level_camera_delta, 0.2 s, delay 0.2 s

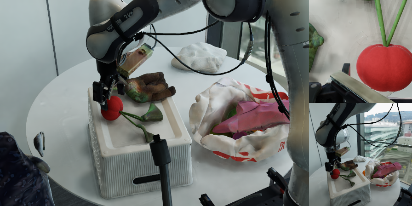R -126 805 1151, 3 100 0, -49 1 -87, 88. Camera 1017, 0 57 82, 100 0 0

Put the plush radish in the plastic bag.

R494521504500497503500
